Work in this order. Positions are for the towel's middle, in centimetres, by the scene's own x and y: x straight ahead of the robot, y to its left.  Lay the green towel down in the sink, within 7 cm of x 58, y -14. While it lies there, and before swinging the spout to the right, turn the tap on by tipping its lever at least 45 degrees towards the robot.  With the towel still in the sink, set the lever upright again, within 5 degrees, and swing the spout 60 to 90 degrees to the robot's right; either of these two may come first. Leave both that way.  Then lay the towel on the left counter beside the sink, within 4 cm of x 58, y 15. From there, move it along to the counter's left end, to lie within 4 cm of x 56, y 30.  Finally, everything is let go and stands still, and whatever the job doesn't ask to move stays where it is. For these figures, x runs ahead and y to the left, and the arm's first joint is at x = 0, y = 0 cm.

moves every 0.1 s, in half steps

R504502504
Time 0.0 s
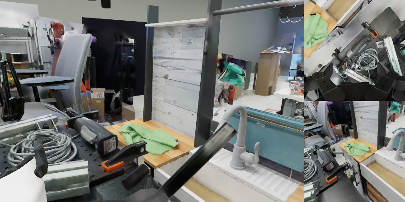C516 R469486371497600499490499401085

R517508515500504500500
R534520532498506500500
R551532551496510500500
R564546572496512498500
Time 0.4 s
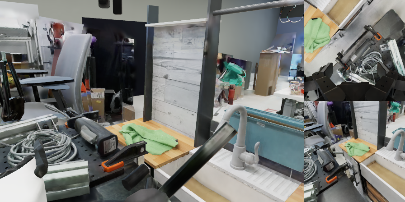C516 R476490378498600498485497401085

R570562593496516498500
R571582615496518496500
R564602634494520496500
R553620650494520494500
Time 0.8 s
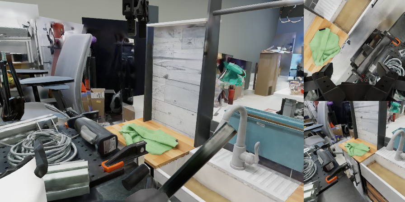C516 R489505399501600495474496404085

R536640663494522494500
R515656671496522494500
R491672674496522494500
R467682668497522492500
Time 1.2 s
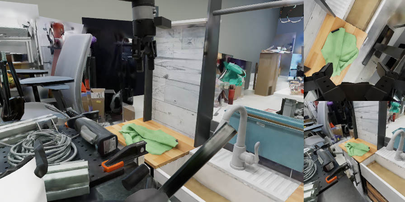C516 R491534431504600493460495408085

R446688657499522492500
R429686640499520492500
R416678621500518494500
R412666599500516494500
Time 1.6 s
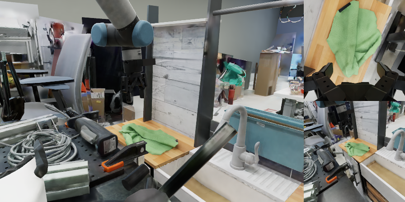C516 R479567456508599492448497414085

R413648577500514494500
R422624555500512494500
R438594536500510496500
R461558520500506498500
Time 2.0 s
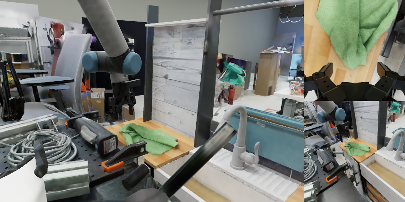C516 R466588466511599492442500418085

R482526507
R494508502
R496504498
R496504498
R496504498
R496504498
R498502498
R498502498
hold
R502514500
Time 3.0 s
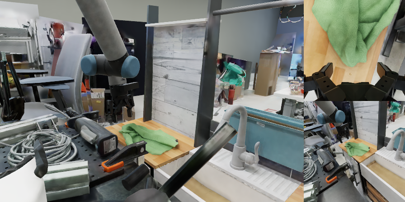C516 R465590467511599492442500419085

R506524502
R506524502
R508522502
R508522502
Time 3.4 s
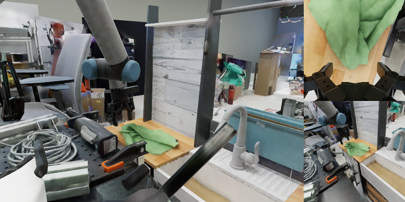C516 R465594467511599491442499419085

R508520502
R506518500
R504518500
R504522500
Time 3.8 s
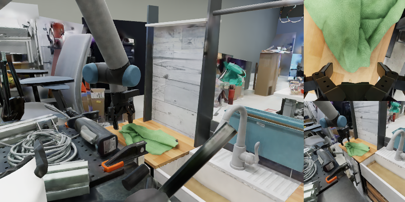C516 R465598467511599491442499419085

R506518502
R506516502
R506512502
R504512500
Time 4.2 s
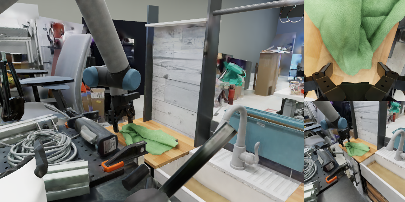C516 R465601467511599491442499419085

R504510500
R504510500
R504506502
R506502502
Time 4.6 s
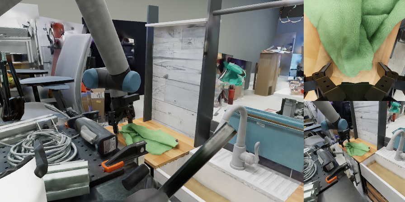C516 R465603467511599491442499419085

R506494502500500500490
R504492500500500500490
R504488500500500500478
R504486502502500498488
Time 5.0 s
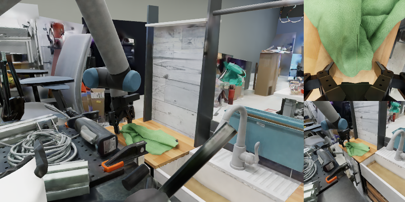C516 R465602467511599491442499419069

R504484502502500498475
R504486500502500500486
R504486502500500500472
R504488500500500500481
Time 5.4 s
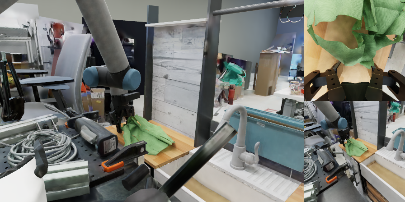C516 R465601467511599491442499418042

R504486502500500500466
R502486502502500500479
R502486502502500500466
R504488502502502500473
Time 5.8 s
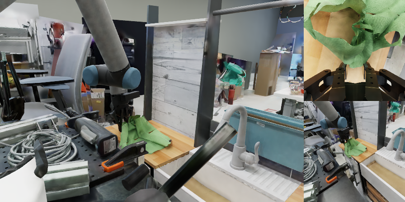C516 R465600467511599491442499418026

R504488502500502500473
R504490502500500500473
R504490502
R504490504
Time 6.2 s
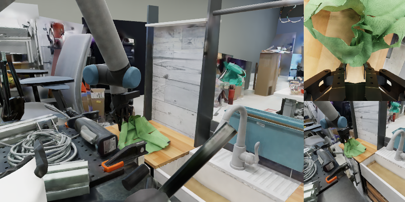C516 R465599467511599491442499418026

R504490504
R504494502
R502496502
hold
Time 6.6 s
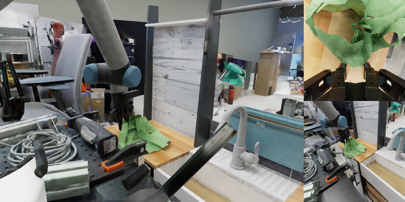C516 R466598467511599491442499418026

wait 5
R498494506506500504490
R495488512511500509490
R491484519517500513490
R487486523519500515490
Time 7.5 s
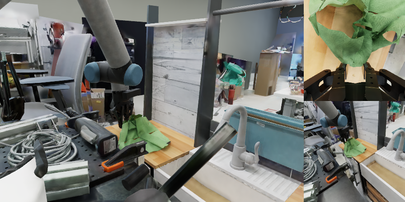C516 R465596470505600499442502418027

R484492525519500515490
R484496525519502515490
R487498519515502511490
R487500517513500511490
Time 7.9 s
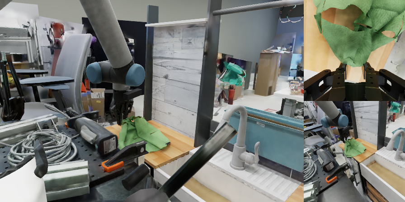C516 R462594475497599511441507419027

R487500515511500511490
R489500515511500511490
R489502511509500509490
R491504509507500508490
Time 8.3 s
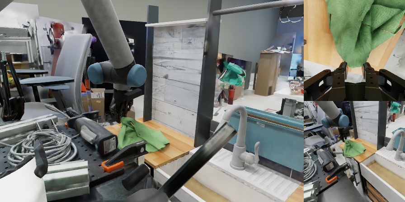C516 R460593478492598517441509420026

R490506507507500508490
R492508507507500508490
R492508505506500506490
R492508503504500506490
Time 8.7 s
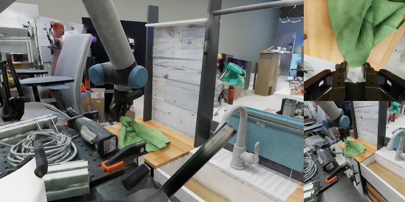C516 R459593481487596523441511420026

R492508503504500504490
R494508504504500504490
R496508502504500504490
R496508500504500504490
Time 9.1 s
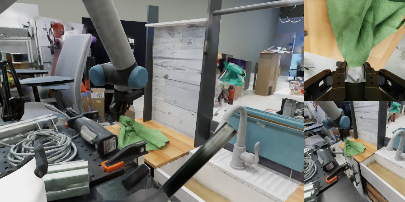C516 R458592482485595526441512420026

R494510502504500504490
R494510500
R494510500502502504490
R496508500
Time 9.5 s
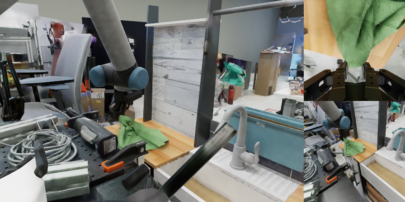C516 R458592483483594528440513421026

R494508502502500504490
R494510500502500504490
R494510500
R496510500502500504490
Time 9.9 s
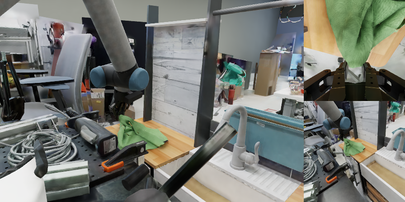C516 R457592484482594530440513421026

R494508500
R494508502502500504490
R494508502502500504490
R496508500
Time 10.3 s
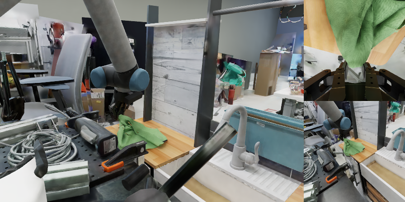C516 R456592485480593531440514421026

R498508498
R498510496
R498510496
R498506498
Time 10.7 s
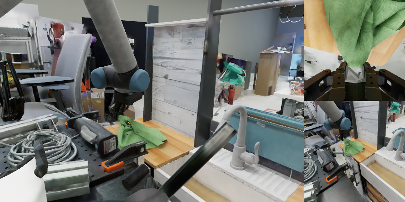C516 R456592485479593531440513421026

R500504498
hold
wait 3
R500504500
R500510502
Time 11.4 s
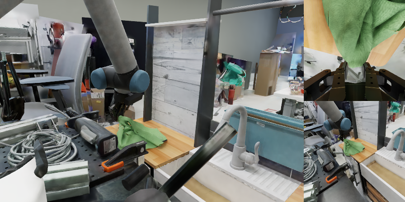C516 R456593484479593531440513421026

R500512502
R502512502
R502512502
R502512504
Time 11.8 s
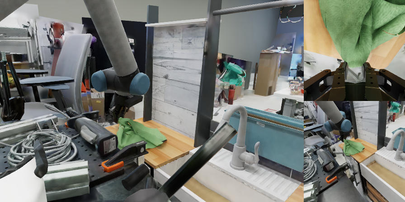C516 R456596485479593531440513421026

R502506504502500500524
R500500502502500500524
R500496502502500500540
R500496500500500500540
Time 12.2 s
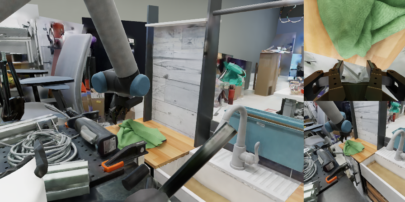C516 R456596485479592532440513421051

R500490502500500500540
R500484502500500500528
R502476502500500498516
R504470502
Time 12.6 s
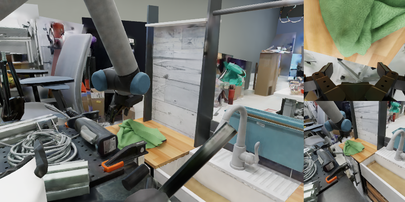C516 R457595485479593531440513421085

R506476500492508496500
R508484501484514493500
R506492500485514491500
R506492502487512491500
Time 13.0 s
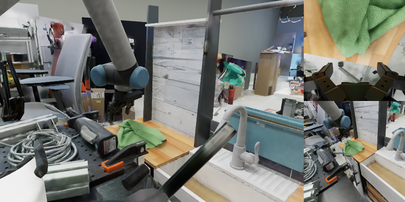C516 R458593484484596525435509425085

R506492502486512493500
R508490502484512493500
R506490502488510493500
R504492504490508493500
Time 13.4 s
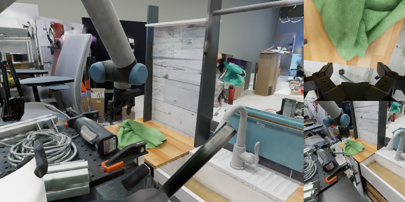C516 R459593484490598517430505429085

R506492504490508493500
R506492504488508493500
R506494502488510493500
R504496502490508495500
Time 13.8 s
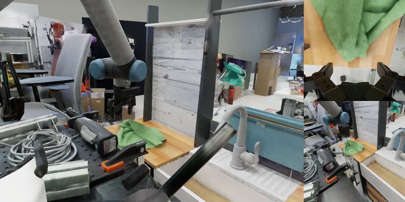C516 R460592484494599511426503432085

R504498502490508495500
R502500500490508495500
R502500500488510493500
R502500500488510493500
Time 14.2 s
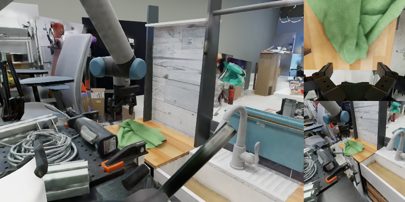C516 R461592484498600504422501437085

R504500500488508495500
R502500500494504498500
R498500502
R496500502
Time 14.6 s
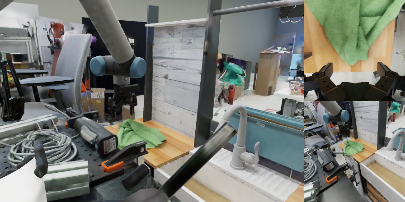C516 R462592484500600500420500440085

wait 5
R500508498
R502514496
R502518496
R504516496
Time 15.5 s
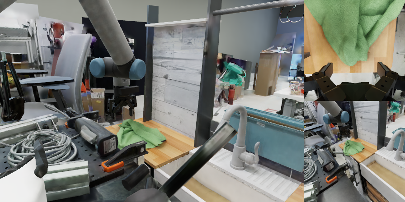C516 R462594484500600500421500439085

R504516494
R504514494
R504514494
R504510496
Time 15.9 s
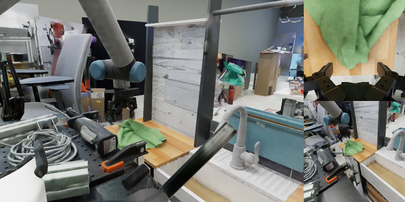C516 R462596483500600500421500439085

R504510496498502500500
R504510496
R506510496
R504508498
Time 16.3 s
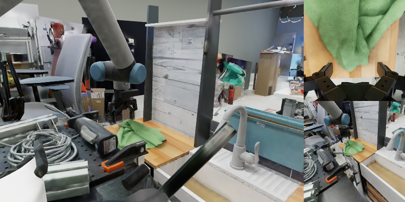C516 R462598483500600499420500440085

R504508498
R504506498
R504506500
R504506500
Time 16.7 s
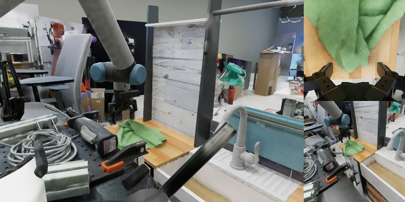C516 R462599483500600499420500440085

R504506500
R504506498
R504506500
R504506500
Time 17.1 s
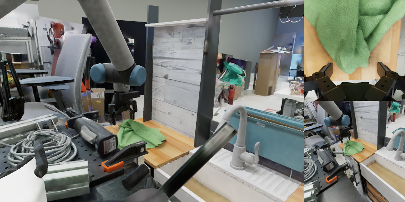C516 R462600483500600499420500440085

R504506500
R504506500
R504508500
R504506500
